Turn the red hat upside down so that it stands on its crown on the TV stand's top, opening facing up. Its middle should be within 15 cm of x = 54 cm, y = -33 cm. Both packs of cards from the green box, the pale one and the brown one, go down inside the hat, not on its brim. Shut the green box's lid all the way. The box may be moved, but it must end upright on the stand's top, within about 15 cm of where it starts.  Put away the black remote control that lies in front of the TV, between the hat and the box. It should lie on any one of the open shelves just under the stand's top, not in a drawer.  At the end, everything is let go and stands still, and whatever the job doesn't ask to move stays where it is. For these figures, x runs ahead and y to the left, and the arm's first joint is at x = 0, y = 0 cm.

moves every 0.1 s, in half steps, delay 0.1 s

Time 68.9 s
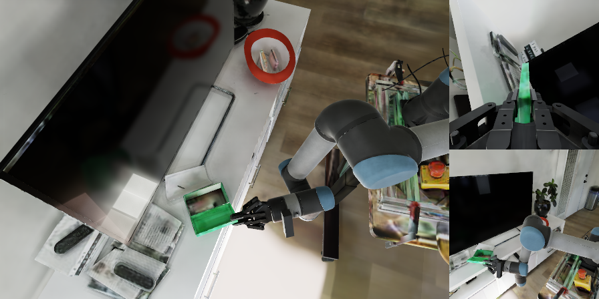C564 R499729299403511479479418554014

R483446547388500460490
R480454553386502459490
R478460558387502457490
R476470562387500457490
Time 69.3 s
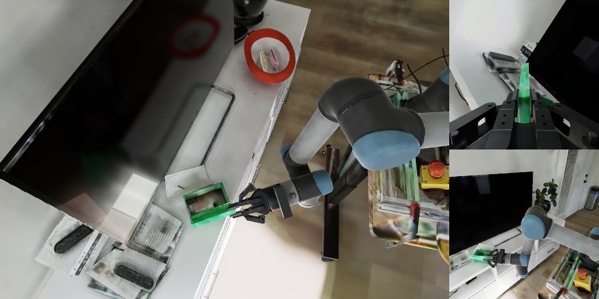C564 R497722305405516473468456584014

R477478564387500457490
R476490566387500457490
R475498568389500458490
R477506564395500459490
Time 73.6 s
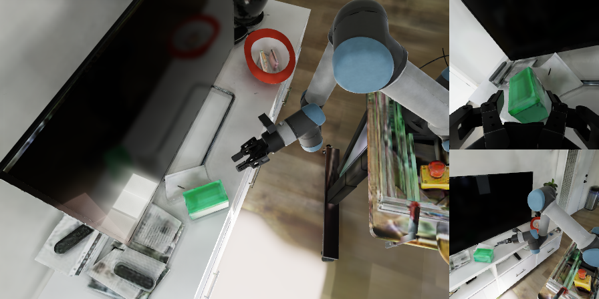C564 R502717342416532457481558580055

R504484504
R501486503
R499488502
R497490501
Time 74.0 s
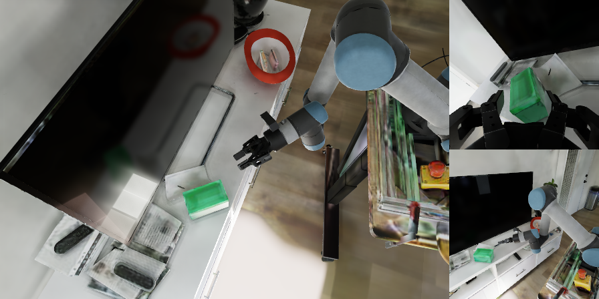C564 R503715342416532457481558580055

R498492499
R498496499
hold
hold
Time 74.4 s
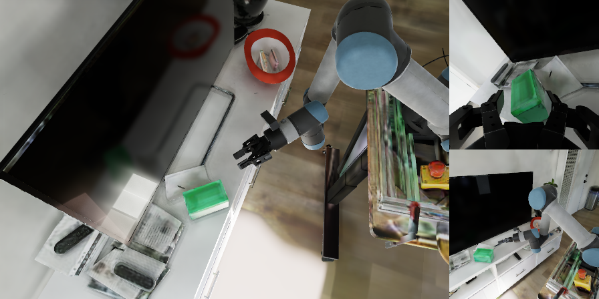C564 R503714342415531457480557580055

hold
hold
hold
hold
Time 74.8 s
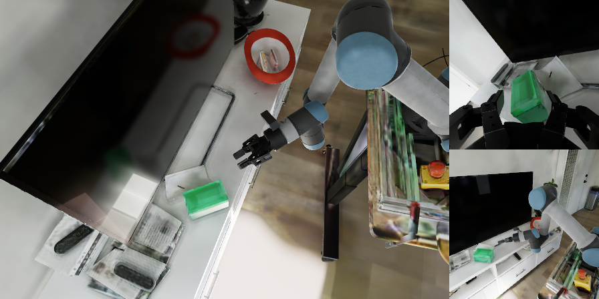C564 R503714342415531457480557580055

hold
hold
hold
hold
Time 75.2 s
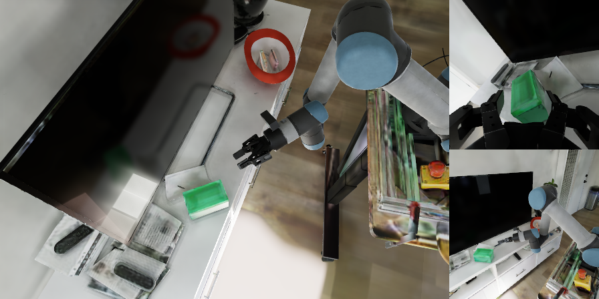C564 R503714342415531457480557580055

hold
hold
hold
hold
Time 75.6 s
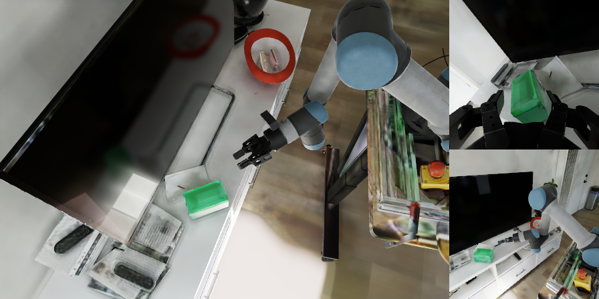C564 R503714342415531457480557580055

done
